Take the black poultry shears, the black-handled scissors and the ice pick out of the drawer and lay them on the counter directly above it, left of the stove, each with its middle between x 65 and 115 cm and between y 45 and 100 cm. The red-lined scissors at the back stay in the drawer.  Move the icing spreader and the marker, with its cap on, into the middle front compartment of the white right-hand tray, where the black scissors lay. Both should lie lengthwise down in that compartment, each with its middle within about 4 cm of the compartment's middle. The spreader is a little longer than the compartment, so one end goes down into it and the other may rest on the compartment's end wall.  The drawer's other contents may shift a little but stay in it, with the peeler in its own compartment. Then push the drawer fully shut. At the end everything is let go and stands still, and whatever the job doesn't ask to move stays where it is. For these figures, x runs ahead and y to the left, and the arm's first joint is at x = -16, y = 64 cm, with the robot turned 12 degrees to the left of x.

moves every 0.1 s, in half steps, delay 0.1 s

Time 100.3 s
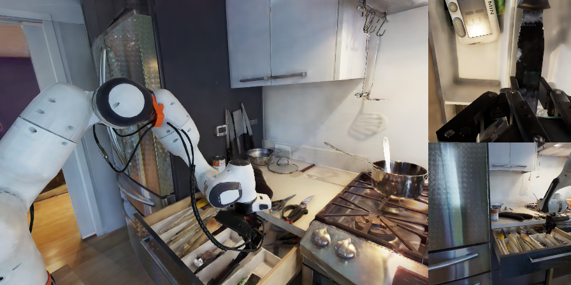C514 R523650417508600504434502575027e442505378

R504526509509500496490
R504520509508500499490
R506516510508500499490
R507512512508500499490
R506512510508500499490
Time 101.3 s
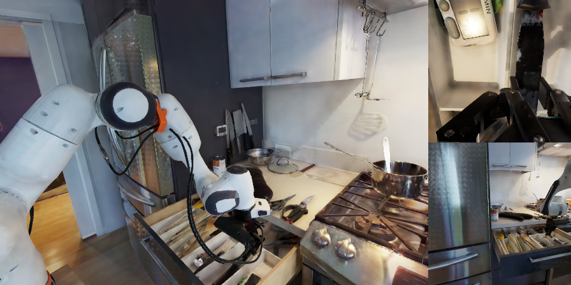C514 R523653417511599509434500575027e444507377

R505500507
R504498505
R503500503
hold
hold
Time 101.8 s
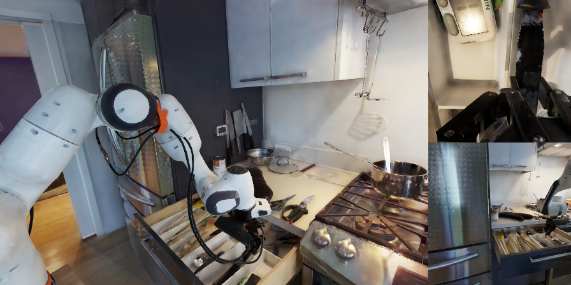C514 R523653418511599510434500575027e444507377

hold
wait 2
R499500498498500501514
R499500498498500501511
R499500498498500501511
hold
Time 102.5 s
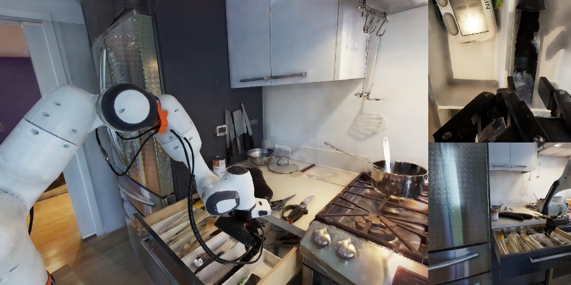C514 R523654418511599510434500575036e445508377

hold
hold
hold
hold
hold
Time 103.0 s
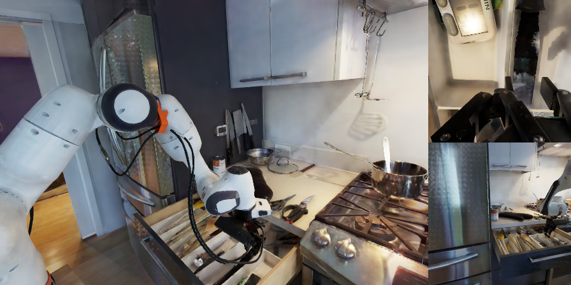C514 R523654418511599510434500575039e445508377

hold
hold
R497472503
R496446506
R478434526491500499486
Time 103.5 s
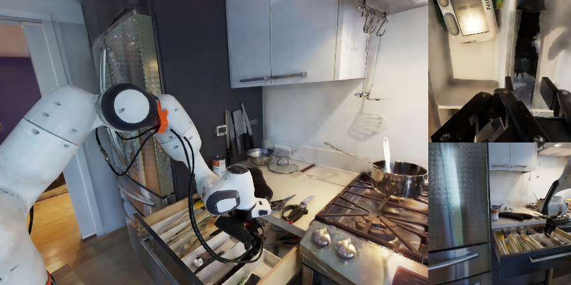C514 R524653418511599509433500575039e443507378

R457428543484500498486
R448436552480500498488
R438450560479500496500
R442464549479502496500
R452474537481502497500
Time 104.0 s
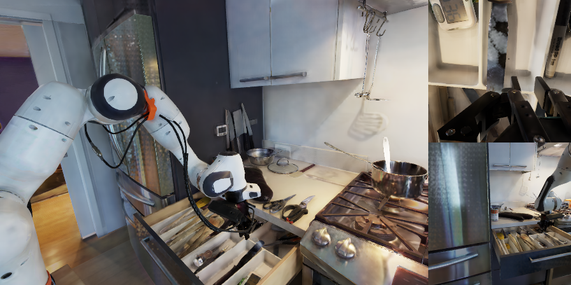C514 R518644426512599501432507573024e435503383

R463480526483502496500
R477482513486502497500
R484484509488502498500
R488488507490502497500
R490490506490502497500
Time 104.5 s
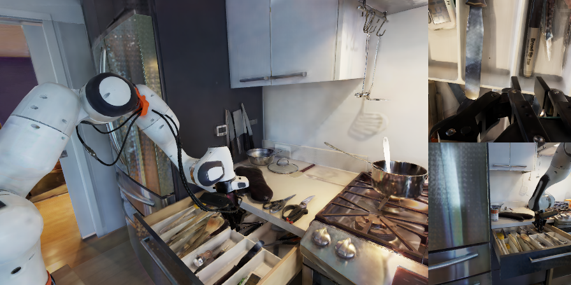C514 R510641435513599491432516572024e427503389

R490492506490502497500
R488494507493502499500
R490496506493502499500
R490498506492502497500
R494498502492502497500
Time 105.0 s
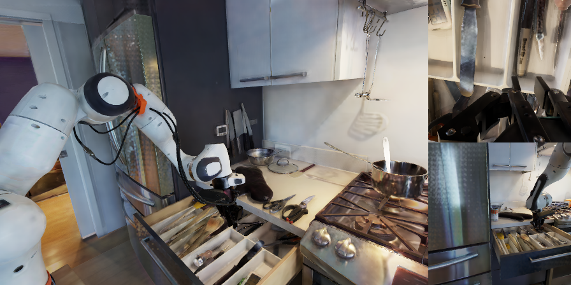C514 R508639437514598488432518571024e424503391

R499500498495502498500
R502502495
R505504491
R505504491
R504504494
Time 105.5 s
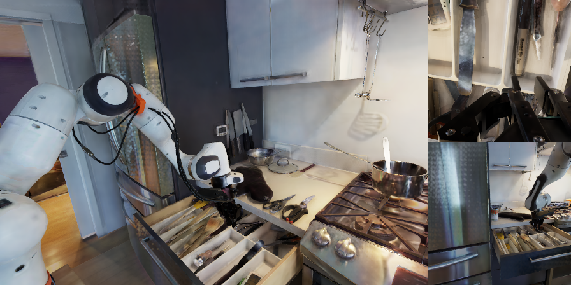C514 R507639438514598486432520571024e423503392

R502502495
hold
hold
hold
hold
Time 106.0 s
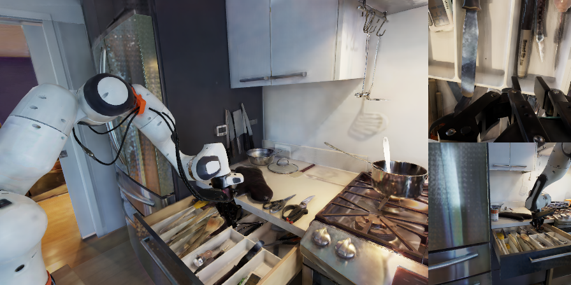C514 R507639437515598485433521571024e423503392

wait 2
R497500503
R497500503
R503520503497502499500
R510540503494504496500
R516568502493506492500
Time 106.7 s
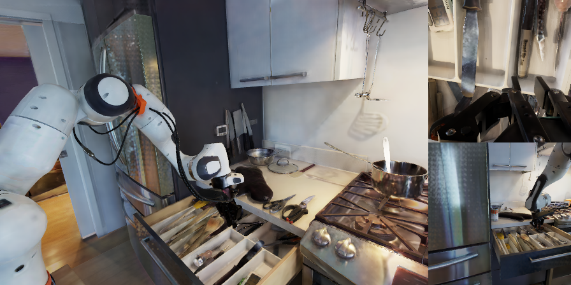C514 R508640437515598484433522571024e424504392

R519586503492506490500
R517576506492504490500
R517568510496502491500
R514558514499500492500
R513540512501498493500
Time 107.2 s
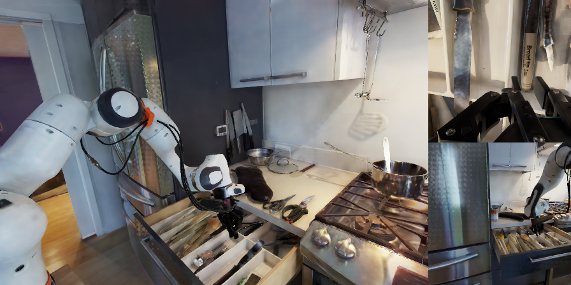C514 R509652436516596478436527572024e426513397

R511536511502498495500
R510532509
R510530509
R507528508505500496500
R507526508505500496500
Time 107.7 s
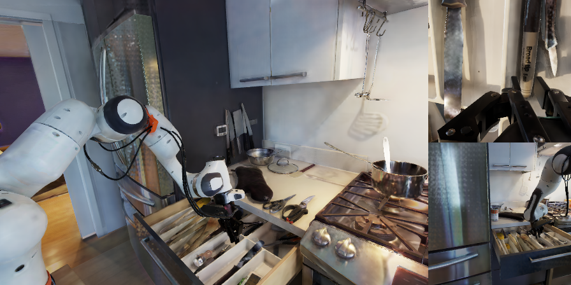C514 R509659436517596477436528572024e427518400

R507524508505500496500
R507524508506500498500
R507524508506500498500
R507520508506500498500
R507514508506500498500
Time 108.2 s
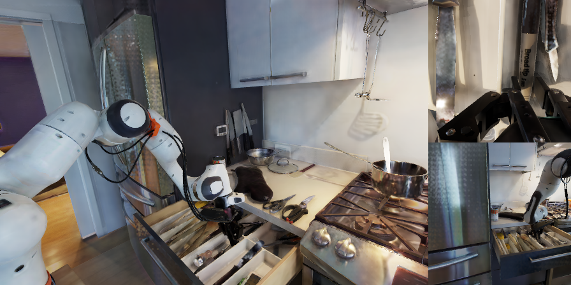C514 R509662436517596477436528572024e428520400

R507510508505500496500
R507506508505500496500
R507504508505500496500
R507504508505500496500
R506504504
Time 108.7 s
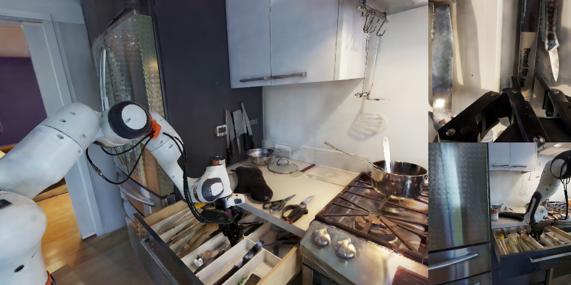C514 R510663436518596478436528572024e428521401

R503502501
hold
hold
hold
hold
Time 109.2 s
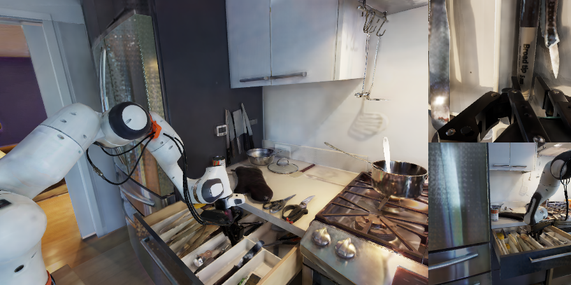C514 R510664437519596479437528572024e428522401

hold
hold
hold
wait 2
R497498499500498500476
R497500499501498502476
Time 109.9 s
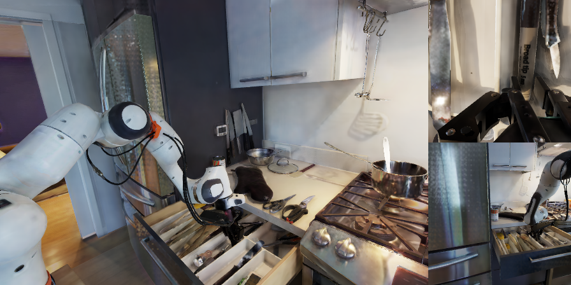C514 R510664437519596479437528573023e428522401

R498498501501498502479
R500498500501498502486
R500498500501498502486
R500498500501498502486
hold
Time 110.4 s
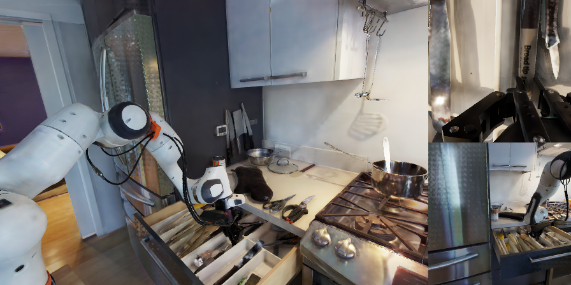C514 R510664437519596479437528572015e428522401

hold
hold
hold
R496482500
R490468497
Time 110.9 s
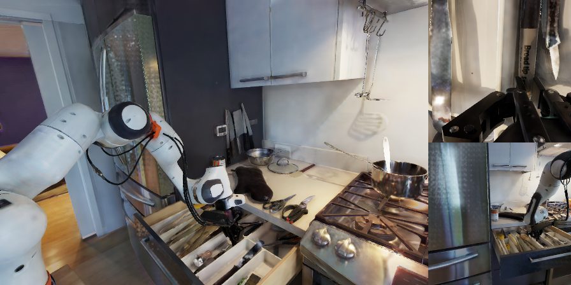C514 R510664437519596479436528572015e428521401

R490440496
R488420492
R489412489
R489412483
R486436482494500500490
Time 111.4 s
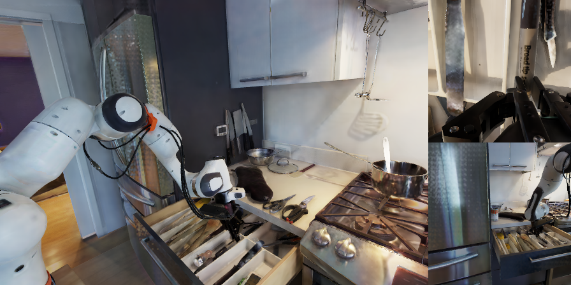C514 R511655437519597482437526573015e427515398

R487460484492500501490
R488480486492500501490
R490492487491498499490
R493494488491498499490
R495494489493498499490
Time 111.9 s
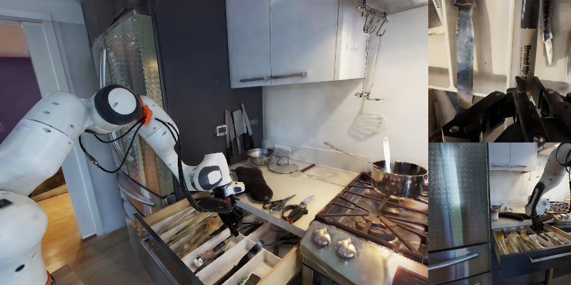C514 R510649436518597482437525573015e425510396

R497492493493500499490
R498492496
R499494498
R500496500
hold
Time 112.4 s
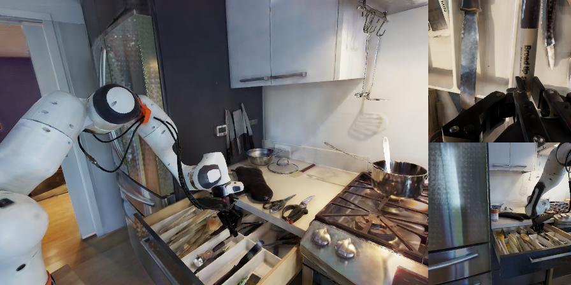C514 R509648435518596479436528571015e424510396

hold
hold
hold
R500502485509500505490
R501504470516500513490
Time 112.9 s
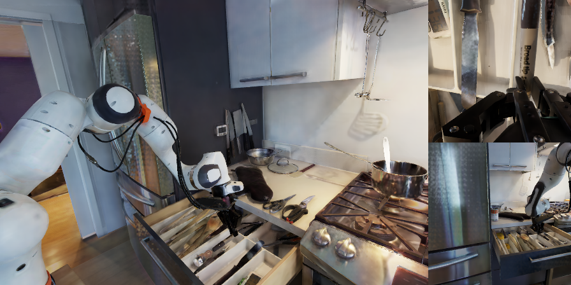C514 R509648435518596479437528572015e425509395

R500504448526500522490
R500504437537500528490
R501504433543500532490
R500502435546500533490
R498520458538498524490
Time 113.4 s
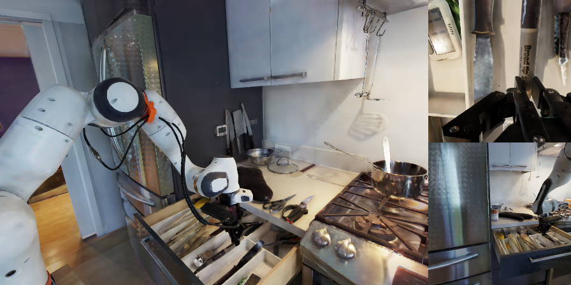C514 R509650423504599491436510576015e433505386

R499536481527496513490
R496548502519496503490
R492548516513496501490
R496550521513498499490
R503548518510498498490
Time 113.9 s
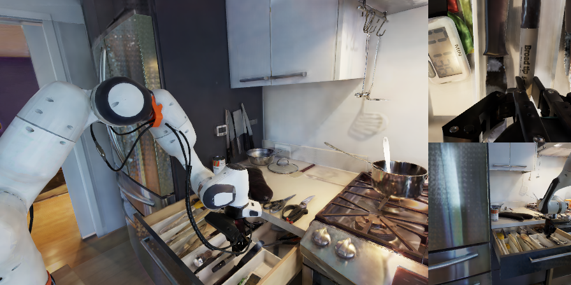C514 R508654417495600501436496577015e441504377

R512542513510498498490
R515540511509498496490
R518536512509498496490
R519536514510500498490
R518536517510500498490
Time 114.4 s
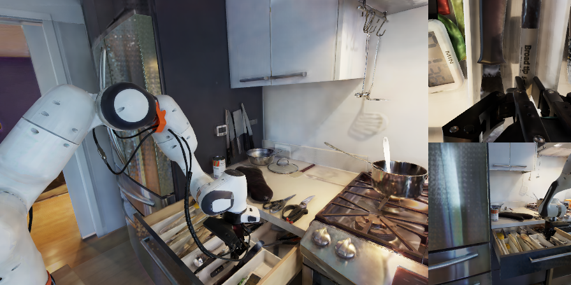C514 R507659416495600501436496576015e443507378

R520532518510500498490
R520528518509498496490
R520522518509498496490
R519518516510498498490
R519516516510500498490
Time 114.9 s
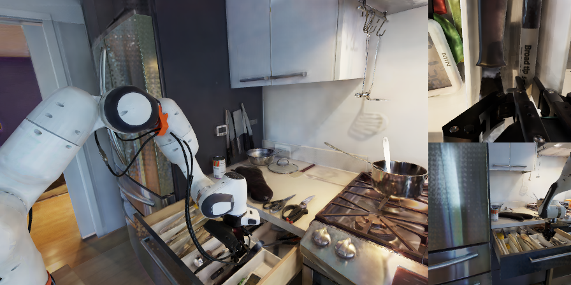C514 R507662417495600501436496576015e444509379

R519516516510500498490
R515516511507498497490
R511514506
R504508505
R502502504
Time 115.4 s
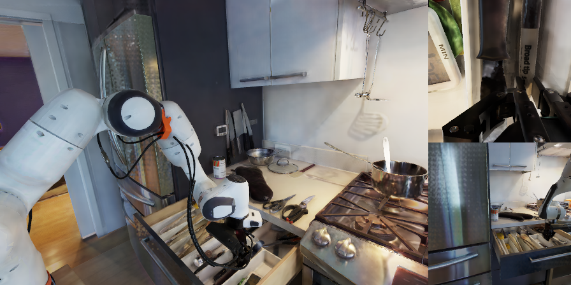C514 R509664418496600505435493576015e446511379

hold
hold
hold
hold
R497500499498500501514
R497500499498500501506
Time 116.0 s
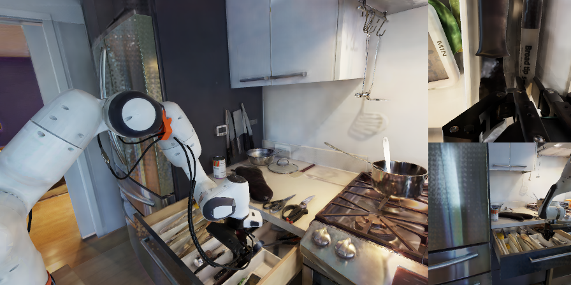C514 R509664419496600506435493576015e446511379

R497500499498500501506
hold
hold
hold
hold
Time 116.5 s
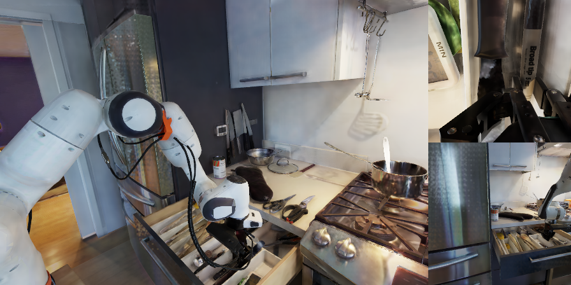C514 R509664419496600506435493576020e446511379

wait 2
R501498497
R500498496
R500464496
R500432496
R477404513506500504490
R454384530511500506490
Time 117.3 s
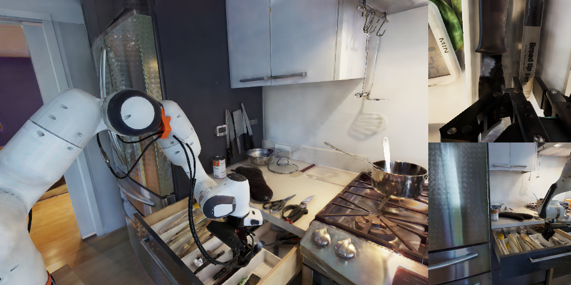C514 R510661419496600506435493575019e445510379

R426404541517498510492
R410432545518498512500
R410460539518496512500
R423478527517494510500
R445486514514496507500
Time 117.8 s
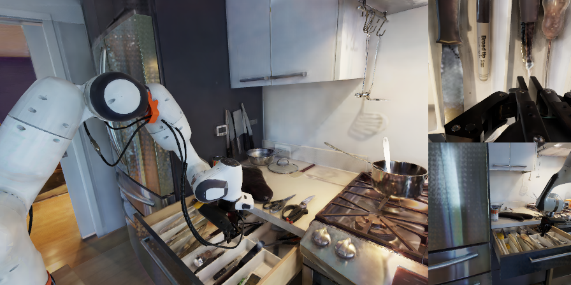C514 R500649429491599513435484574010e440501375

R459486510513496506500
R469484508512496504500
R471482509512496502500
R473482509511498500500
R475482508511498500500
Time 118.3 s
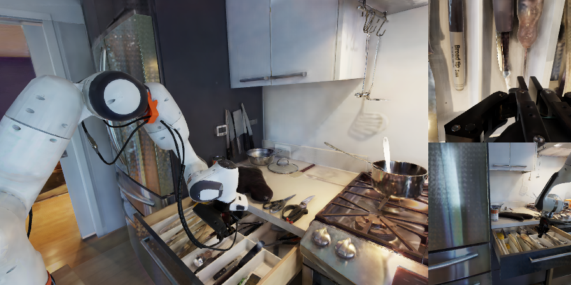C514 R493649432486597518434477572010e440500373

R477482507511498500500
R479482506509498501500
R481484506508498499500
R486484502508498499500
R488484498506498498500
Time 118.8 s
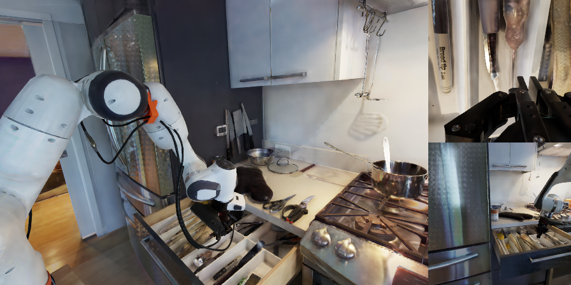C514 R490648435484596521434474571010e440499373

R491484495506498498500
R495486493505500496500
R495486493505500496500
R495486493
R493486492
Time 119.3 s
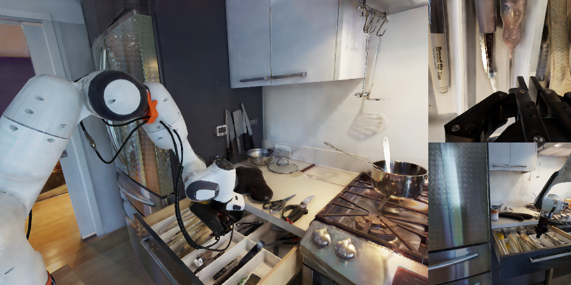C514 R490648435484596522434473570010e440499372

R495488493
R497494497
hold
hold
R502504504
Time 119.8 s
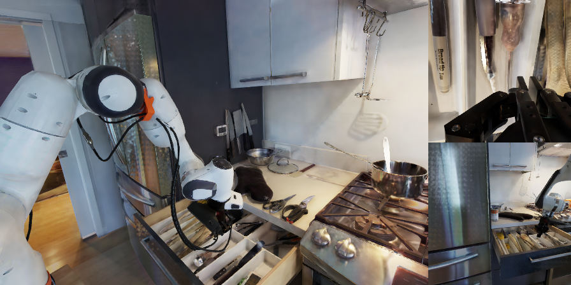C514 R489646434485596524434473570010e439497370

R503504503
R503504503
R503504503
R503504503
R503504503
R503504503
R503504503
R502520504505496507500
R502536504511492511500
R502556504511492511500
R503566501508494510500
R502556504505496507500
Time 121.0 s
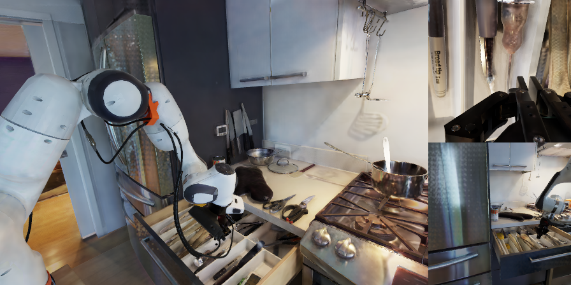C514 R489650434482595526433469567010e442499370

R500548511504498505500
R499540513
R499530513
R500528511
R501526508
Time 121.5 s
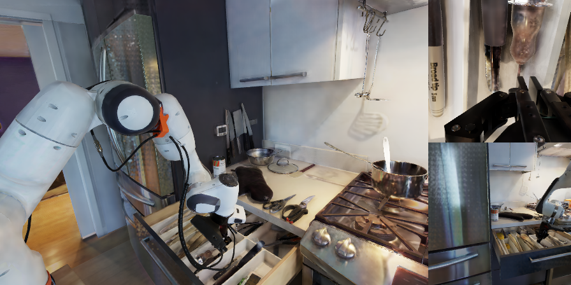C514 R488658434480594527433467566010e447506371

R502524506
R502520506
R502520504
R502520504
R499520503
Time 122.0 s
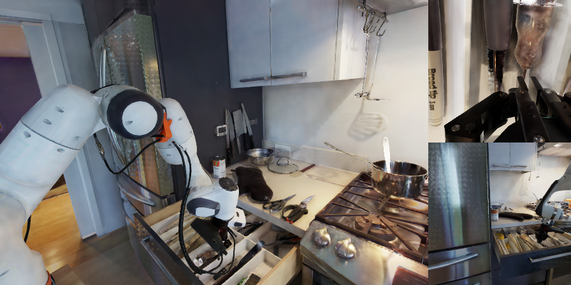C514 R488661434480594527433467566010e448508371

R502516504
R502512504
R502506506
R502504506
R502502506
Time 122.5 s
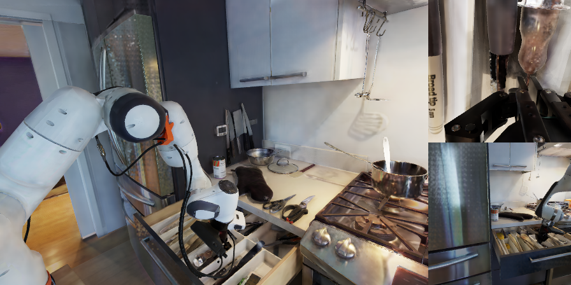C514 R487663434480594527433467566010e449509372

R502502506
R502502506
R502502504
hold
hold
hold
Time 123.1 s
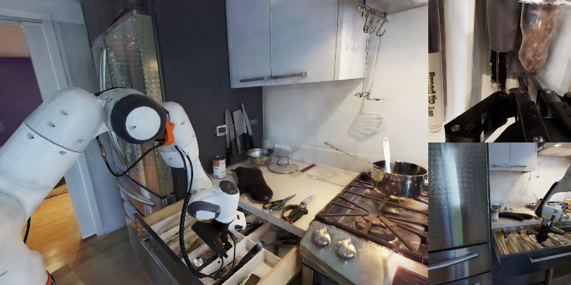C514 R488664434480594528433466566010e450510371

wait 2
R498500501500500500490
R498500501500500500490
R498500501500500500492
hold
R503500497
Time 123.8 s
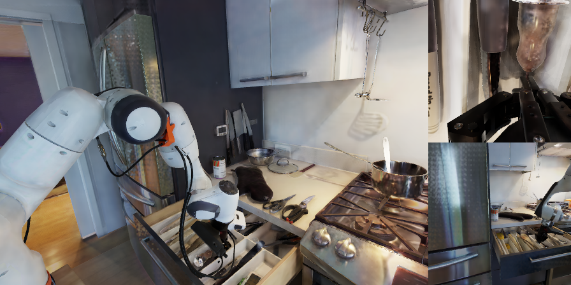C514 R487664435479594528433465566004e450510371

R503500497
R503500497
R503500497
R503500497
hold
R502478495
R504454494
R503408497
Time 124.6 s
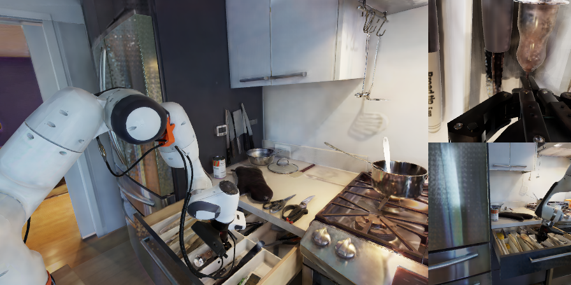C514 R488663435480594528433466566004e449509371

R501366497
R493338505488500492497
R486328508480502482497
R479330517468502470497
R472336527463500463497
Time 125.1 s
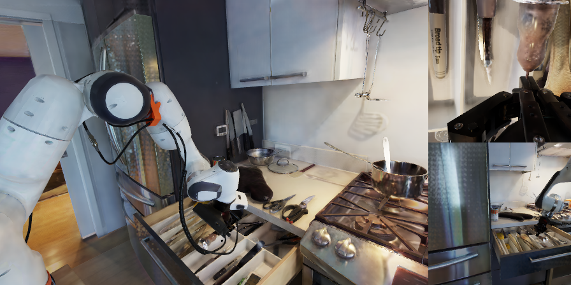C514 R493644438487595527430472566004e440498370

R469358525464502465497
R474378517468504470497
R483420494477506481497
R490456476485506491497
R495482465488506496497
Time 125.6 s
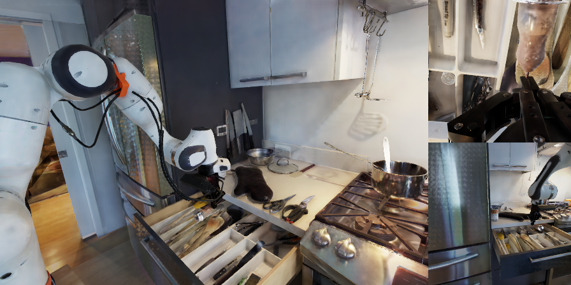C514 R490621448506599512426496567004e422487374

R496492465491506499497
R492494471491504499497
R489490479491504499497
R489490483494504500497
R490488491
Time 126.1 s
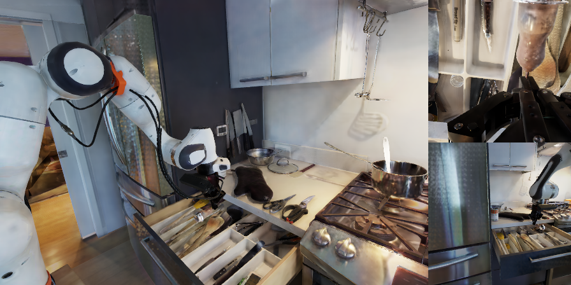C514 R491621445507599509427499568004e421486373

R493490494
R498494496
hold
hold
R501504502
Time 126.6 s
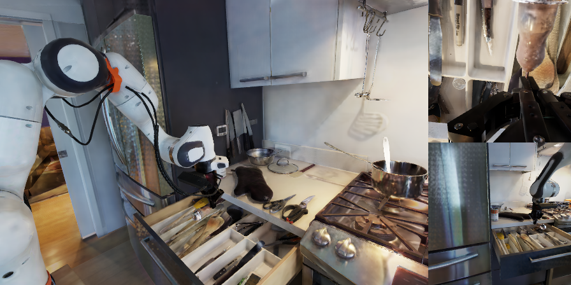C514 R490619443507599507428500569004e419484372

R501504502
R502504504
R502504504
R502504504
R502504504
R502504504
R511494532504494498497
R518486560507488495497
R519486563507488495497
R523486579509484496497
R529488587509480496497
R533488597511478495497
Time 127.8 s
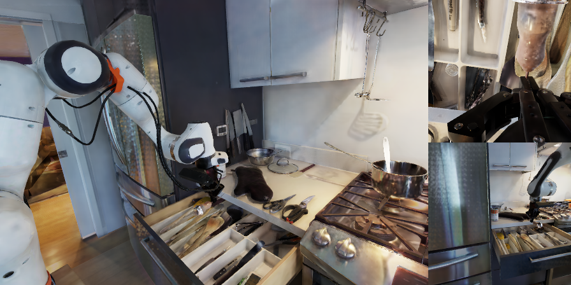C514 R491616451509599511425500566004e419485373

R530494579509482496497
R531498582510482498497
R534498588512480497497
R536498600514478497497
R529500583512482497497
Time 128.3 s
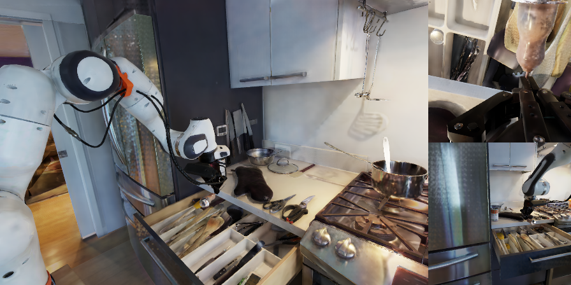C514 R495613465512598517419500558004e422489378

R531502587513482499497
R533504592513482499497
R536504604514480498497
R531506587513484499497
R532508589513482499497
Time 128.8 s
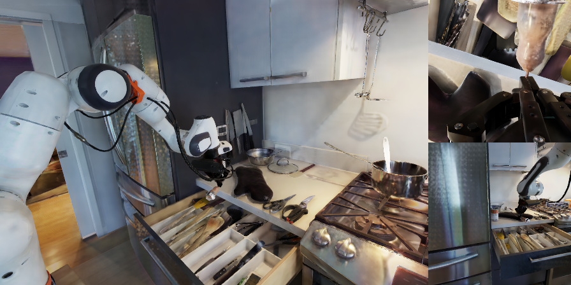C514 R498612479513596523413500550004e426495382

R534508594514480498497
R536504604516478498497
R531504587513482501497
R532506589513482501497
R534506594515482500497
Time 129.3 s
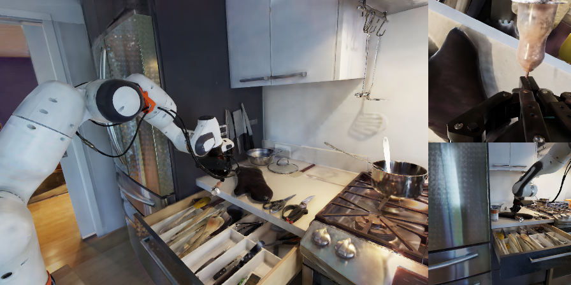C514 R502612493514595530409500541004e430504388

R537504606516480498497
R531504587513484501497
R532506589513482501497
R536506593514480498497
R538506605516478498497
